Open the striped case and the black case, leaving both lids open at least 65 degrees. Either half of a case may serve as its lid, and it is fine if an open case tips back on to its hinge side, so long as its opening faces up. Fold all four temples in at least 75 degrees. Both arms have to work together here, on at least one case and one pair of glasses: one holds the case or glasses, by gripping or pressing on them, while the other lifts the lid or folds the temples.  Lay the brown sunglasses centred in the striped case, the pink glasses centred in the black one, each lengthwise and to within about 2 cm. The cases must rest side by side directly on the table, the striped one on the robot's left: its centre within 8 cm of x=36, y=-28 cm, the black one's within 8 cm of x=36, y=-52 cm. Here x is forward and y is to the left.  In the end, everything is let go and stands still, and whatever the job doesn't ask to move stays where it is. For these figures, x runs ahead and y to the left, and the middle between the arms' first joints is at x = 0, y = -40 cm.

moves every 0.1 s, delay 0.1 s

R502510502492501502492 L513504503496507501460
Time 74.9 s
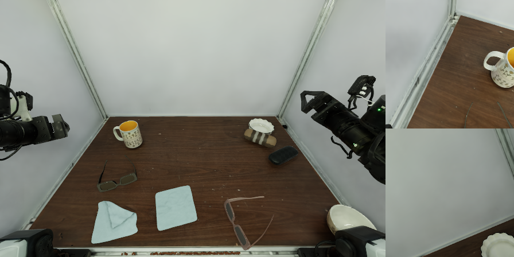C539 R595557356498498600588548502094 L390577341477561575594493535093

R505519505484503505492 L525508505492514502460
R507526507478504507495 L537511507489520502460
R509524508476506508500 L541509508488523503460
R512523506475508509500 L542505509490524503460
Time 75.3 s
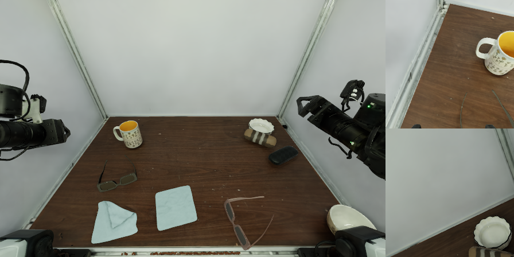C539 R596564358499514599587550494087 L397582342484568572597497524039

R512525505474509509500 L542502509491525502471
R513527504474510509500 L542499508493526502488
R514526503475511508500 L543499509493527501500
R514526502475511508500 L544501509494528500500
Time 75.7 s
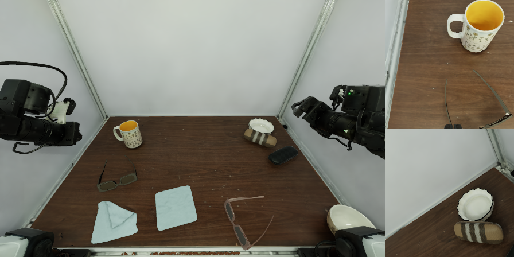C539 R597574362503540591582551475087 L409586344499577564600501501000

R514526502475512507500 L545502508495529500500
R514524502475512507500 L546501508496529499500
R513524502475513507500 L547500508497530498500
R513524501475513506500 L547499509497530497500
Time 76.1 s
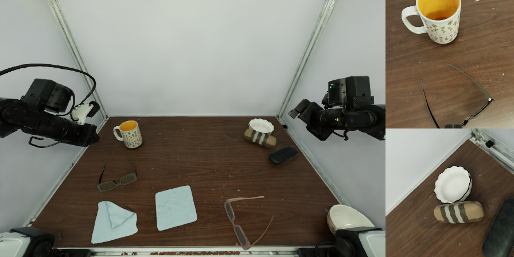C539 R600584364507563577576547455087 L421591346513583555597501475000

R512524500475513506500 L547499509498530496500
R512524499475514505500 L548498510499531495500
R513524499475514505500 L549498510500531494500
R512524499475515504500 L550497510502531493500
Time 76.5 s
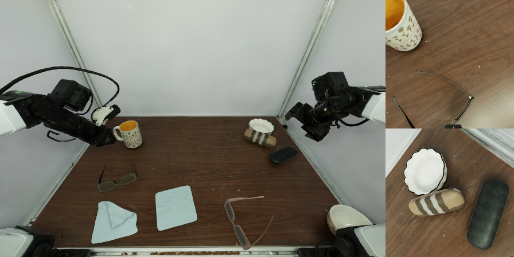C539 R603593366511581557568536436087 L432595348528586543587496451000

R513525498475515503500 L551497511503531492500
R512524497474515503500 L552496511504531491500
R512524496474515502500 L552495513505531490500
R513523495474515501500 L552494513506531489500
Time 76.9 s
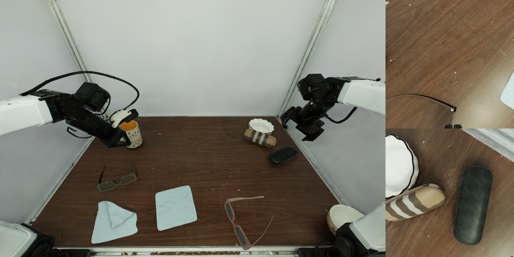C539 R605603369513593534558520421087 L445600350541586530571490430000

R512523494473515501500 L552494512506532488500
R510514491480512500500 L552494511507532486500
R508504488487508499500 L552494510507531485500
R505496485493505499500 L552495509507531484500
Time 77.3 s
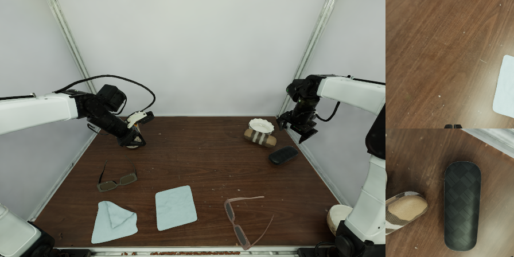C539 R607611371514598511549503413087 L457604353553583517549486414000

R504491489497504499500 L553494509507531484500
R504490493498503499500 L553493509508530483500
R504490495 L553494507508530482500
R504491496 L552494505508529480500
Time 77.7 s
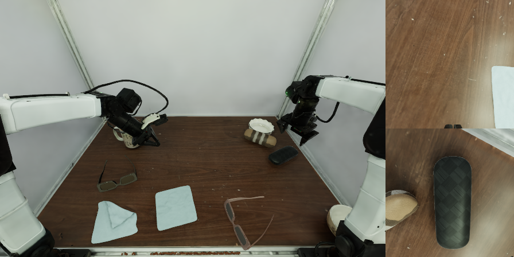C539 R607611369515599507547499412087 L470608356564577504524484404000

R504494497 L551494505508529480500
R504497497 L548493505508527480500
R503497499 L543491504507525480500
R502497501 L537490501506521482500
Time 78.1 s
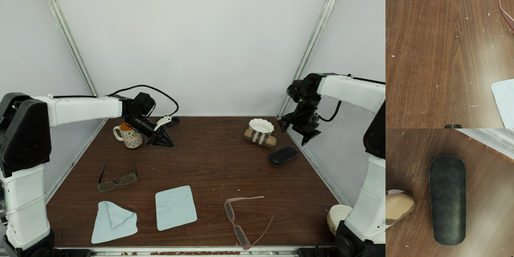C539 R608610368515599505546498411087 L482612359573568491499487401000

R501497502 L527487498504516485500
R501498502 L522487496503513487500
L520487496502512488500
L520488497501511489500
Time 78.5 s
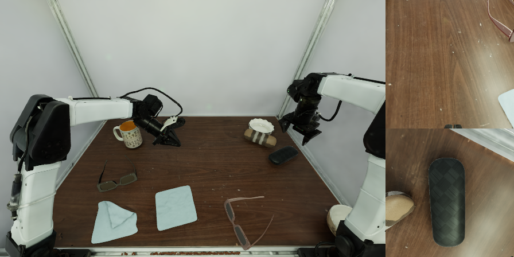C539 R608610368515599505545498411087 L489613361577562484485493401000

L519491496500510490500
L517492494499510491500
L516491493499509491500
L516490494499509491500
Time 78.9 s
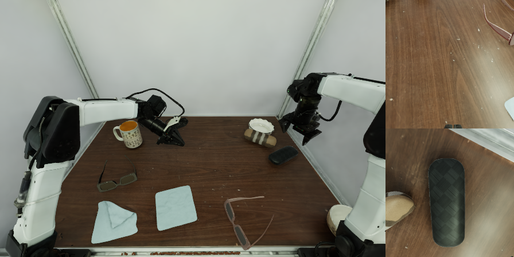C539 R608610368516599505545497411087 L492613362579558480479496402000

L514490494499508491500
L512489494499507492500
L509489493498506493500
L507488493498505494500
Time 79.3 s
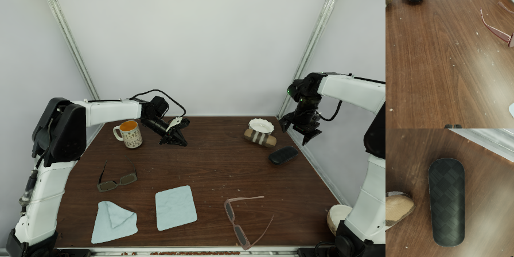C539 R608609368516599505545498411087 L495614362580556478475498403000

L507488493498504494500
L506489493498504495500
L506489494497504495500
L506490494498503496500
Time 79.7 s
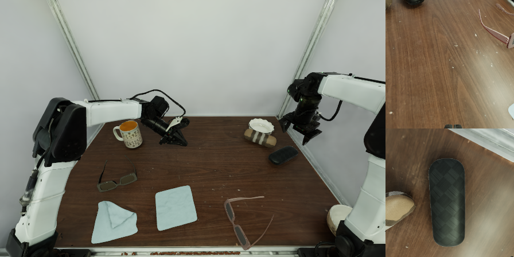C539 R608609368516599506545498411087 L495613362580555477473498404000

L504493496498502497500
L501498496
hold
hold
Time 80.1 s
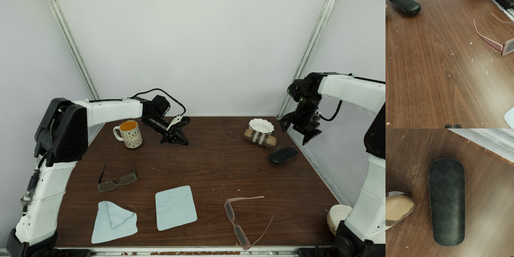C539 R608609368516599506545498411087 L497611360582551474471498404000

hold
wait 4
R499516501
R497530502
R497538502
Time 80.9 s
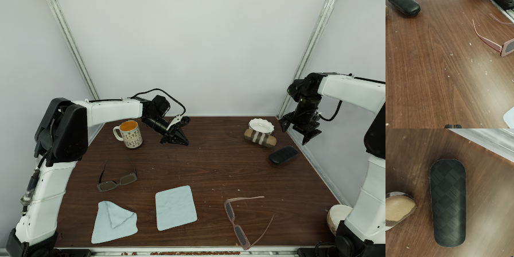C539 R608611368516599506545498411087 L497611360582551473470497405000

R497543504500499500500
R497543508
R497544508
R497535507
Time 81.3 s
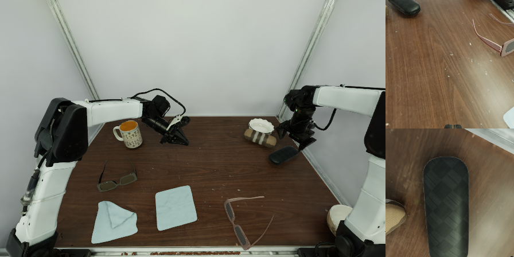C539 R608621368516599506546499411087 L497611360582551473470497405000

R498534506
R499533504
R500534500497499500500
R500530499496499500500
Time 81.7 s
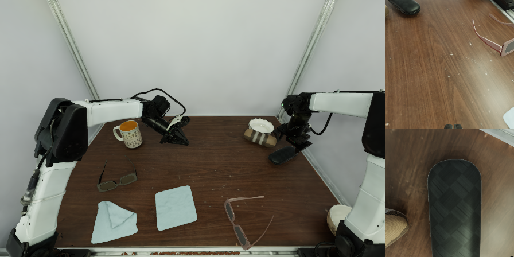C539 R608626370516598510546501411087 L497611360582551473470497405000

R500527498496499500500
R500525498496499500500
R501526497496499500500
R501528495495499500500
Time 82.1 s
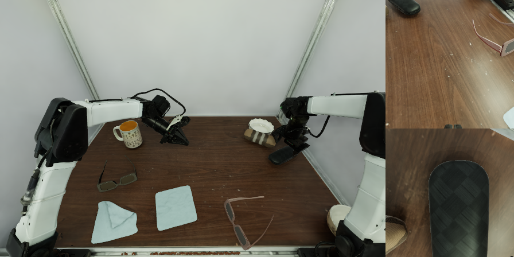C539 R608630371516598511546502411087 L497611360582551473470497405000

R502528495495499500500
R502527495495499500500
R501524495495499500500
R501521495495499500500
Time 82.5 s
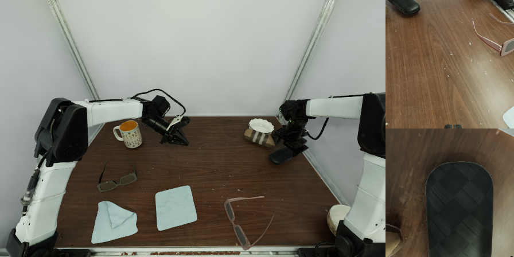C539 R609633371516598511546502411087 L497611360581551473470497405000

R500519495495499500500
R500518494495499500500
R500518493494499500500
R500518493494499500500
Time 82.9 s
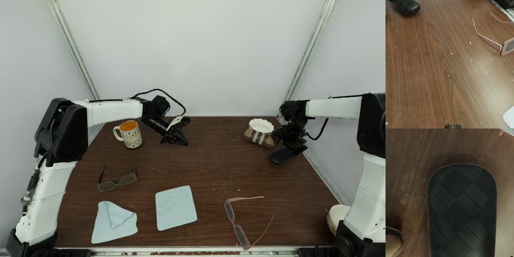C539 R609633372516598511546502411087 L497611360581552473471497404000

R500516493495500500500
R500510495497500500500
R500502498
hold
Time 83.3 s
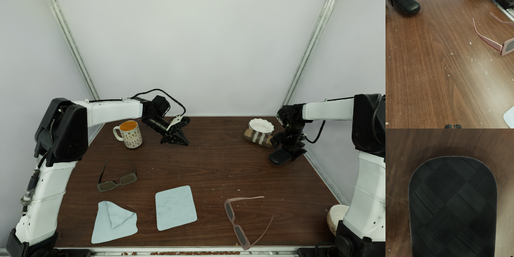C539 R609638369516599506547498412087 L497611360581552473471497404000

R500498501
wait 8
R500499501500500500494
R500499500500500500494
R500499500500500500489
R500499500500500500489
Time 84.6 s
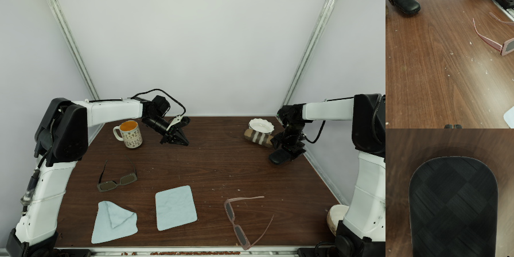C539 R609638370516599506547498412080 L497611360581552473471497404000

R500499500500500500489
R500499500500500500489
R500499500500500500489
R500499501500500500489
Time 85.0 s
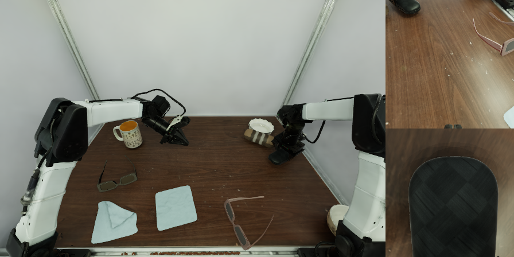C539 R609638370516599506547498412064 L497611360581552473471497404000

R500499501500500500489
R500499501500500500489
R500498501501500500494
R500499502501500500494
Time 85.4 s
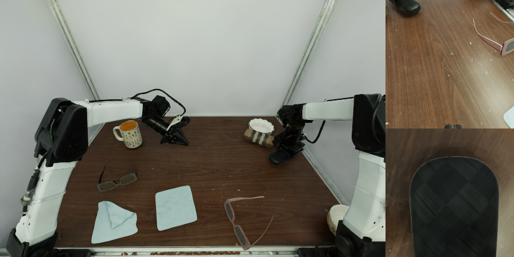C539 R609638370516599506547498412061 L497611360581552473471497404000

R500499501501500500494
R500499501500500500504
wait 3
R500499502
R500499502
hold
R500499502
hold
hold
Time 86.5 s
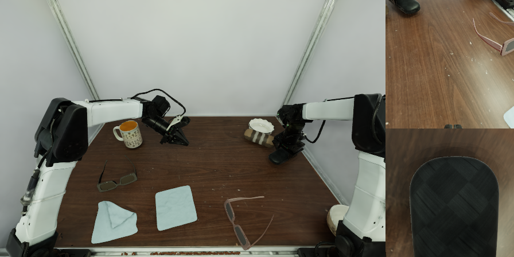C539 R609638370516599507547498412061 L497611360581552473471497404000

hold
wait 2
R500488499
R500475499
R492463499503497504500
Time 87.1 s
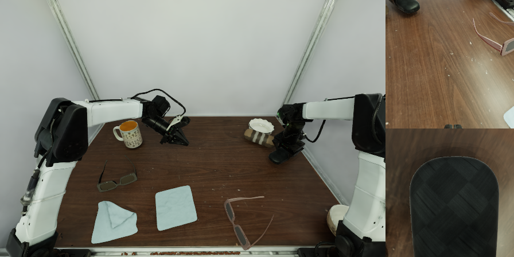C539 R609637370516599506547498412061 L497611360581552473471497404000

R484456497506495508500
R480457494507493510500
R468461494509492513500
R458468495510490514500
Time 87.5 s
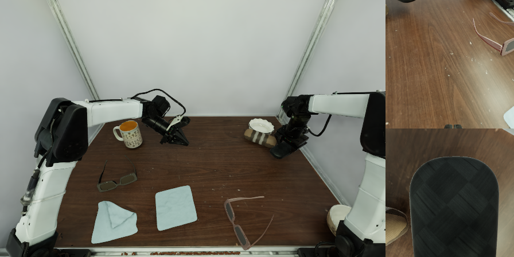C539 R607627370511599511549504413061 L497611360581552473471497404000

R453477495509490514500
R446486492508489514500
R443491492509489515500
R447494493509491514500
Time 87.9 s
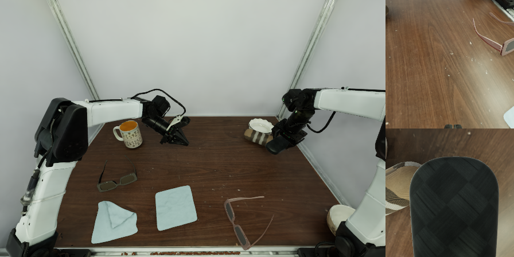C539 R596619369500598519555516418061 L497611360581552473471497404000

R446493496511492515500
R445492498513492515500
R447493499513493515500
R445493499514493516500
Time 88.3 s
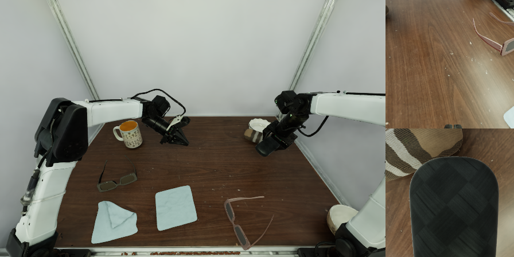C539 R583618367489596525560526425061 L497611360581552473471497404000

R444493500514493516500
R446494500514493516500
R443494501515492516500
R443493501515492517500
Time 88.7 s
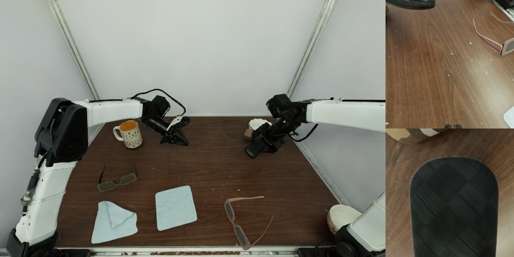C539 R570619365478592532563539432061 L497611360581552473471497404000

R445493502515493516500
R443492501516493517500
R442491501517493517500
R445490501516493517500
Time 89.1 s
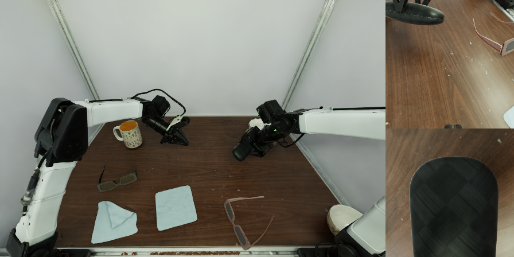C539 R556621364467586539563550441061 L497611360581552473471497404000

R443488502517493518500
R444487503517493518500
R447490501517493517500
R459492501513495514500
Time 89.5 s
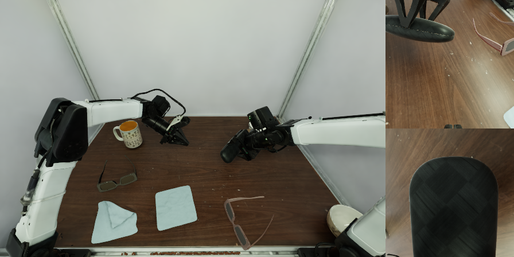C539 R543621363456577546561563452061 L497611360581552473471497404000

R465495502511496513500 L507500504
R469497502510496511500 L513500507
R470499500509496510500 L517499509
R471500497508496509500 L519501510
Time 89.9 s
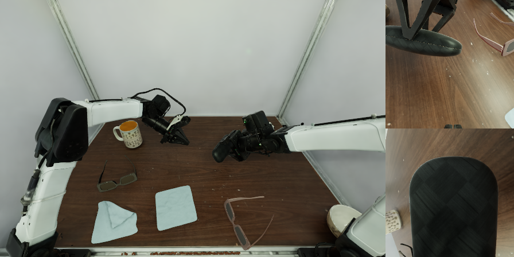C539 R534620363449569551557572460061 L497610361582551474470499404000

R475499498507497508500 L517506507
R479498499507497508500 L514508506497499502500
R481498499507498507500 L512508506497499502500
R482499498506498507500 L512506506497499502500
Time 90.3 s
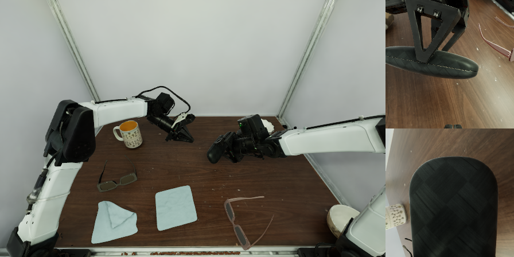C539 R529620363445565552555575464061 L502609363582551474470500405000

R482500497506497507500 L512506506497499502500
R483499497506497506500 L510506504497499502500
R487499497505498506500 L507508502497499503500
R489498496504498505500 L505508501497499503500
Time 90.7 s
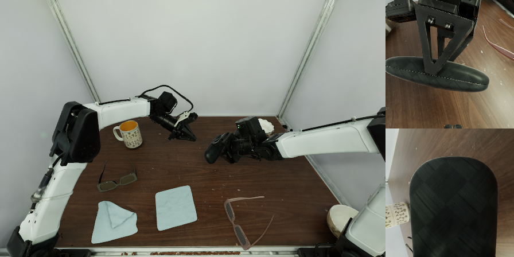C539 R526621363443563553554577467061 L504609365583550474470501405000

R491498496503499505500 L504507501497499503500
R492499496503499504500 L504507501497499502500
R492499496503499504500 L504507501497499502500
R492499496503498504500 L503507501498500502500
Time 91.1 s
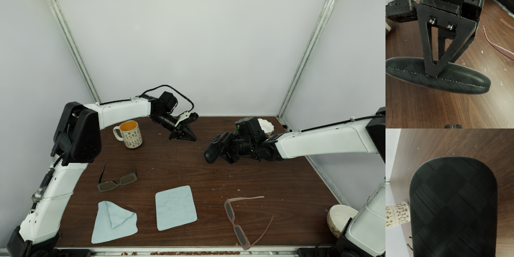C539 R526621363442562554553578467061 L505609365582551474470500404000

R492498497503498504500 L502505500
R494495500503499504500
R495494502503499503500
R496495502
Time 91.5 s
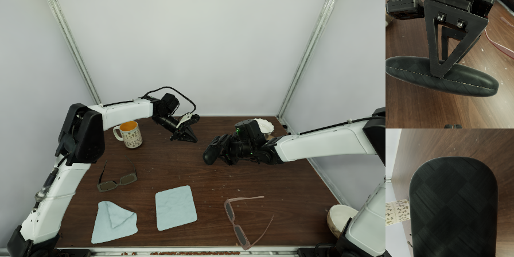C539 R525621362441560554552580469061 L505612365581552473470497404000

R498498500
R499500499 L500498500
hold
R500502499
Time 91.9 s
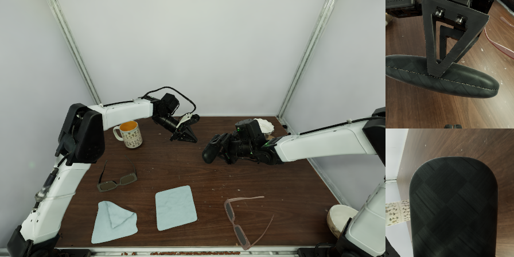C539 R524620363440558555551581471061 L505612365581552473471497404000

R500502499
R500502499
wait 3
L509500499
L518502497
L526503496
L532506497
L527515498
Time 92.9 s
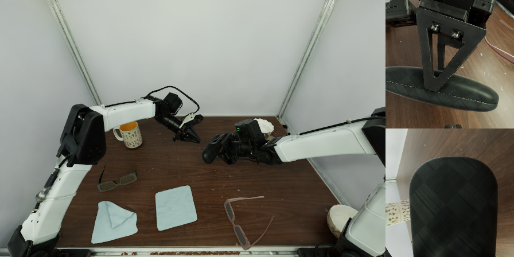C539 R524620363440558555551581470061 L510610363581552473469499405000

L521522499498497501500
L515524500498497501500
L512526500498497501500
L506526501498498501500
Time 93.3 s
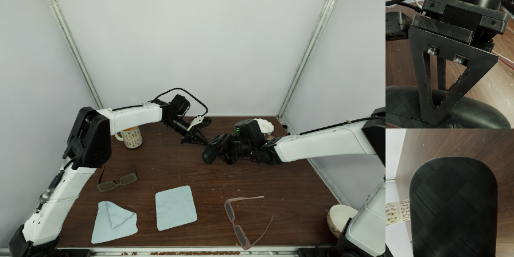C539 R524621363440558555551580470061 L517612361582551473469500405000

L501525502498498501500
L496526505498498502500
R499498501 L492528506497498502500
R499495502 L491530507497498502500
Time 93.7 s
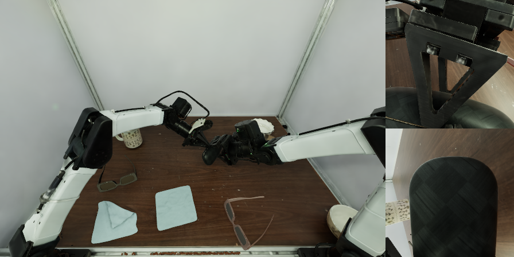C539 R524622362441560554552580469061 L518615361582551474469501405000

R499495502 L490534506497498502500
R498494502 L490538506497499502500
R498494502 L490539505497499502500
R498494503 L493538504
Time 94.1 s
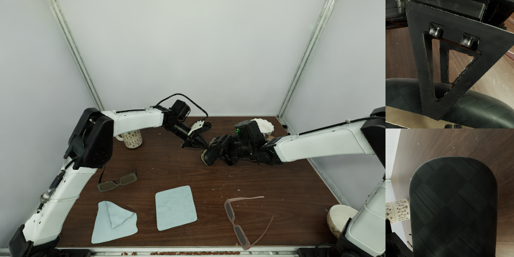C539 R525622362441560554552579469061 L517619362582551474470499405000

R499495502 L495535502
R500497501 L497531503
L498530502
L492531505
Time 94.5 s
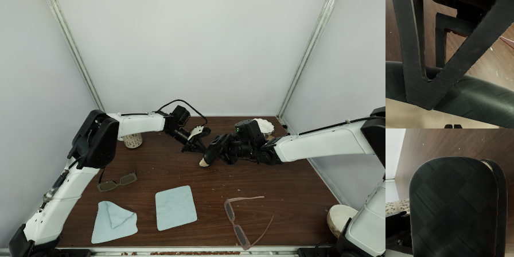C539 R524621363440558555551580470061 L516625362581552473470498405000

L485533509
L475530515
L467526519
L470520515
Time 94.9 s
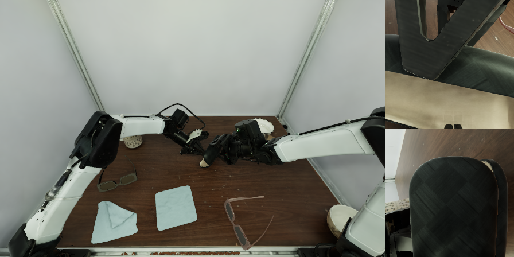C539 R524621363440558555551580470061 L514631364581552474470499404000

L467501514
L467484513498502499500
L475482508497503498500
L483488504497502497500
